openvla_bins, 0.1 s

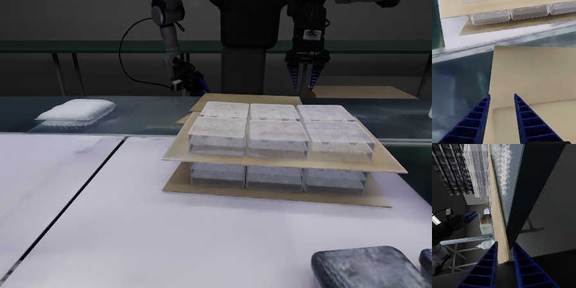R -35 -207 1141, 47 52 -71, -7 83 56, 25. L 256 -164 801, -12 99 -7, -97 -10 23, 39. Camera 298, -1 -91 -42

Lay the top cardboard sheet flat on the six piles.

129 129 127 128 128 128 60 138 125 121 125 128 129 99
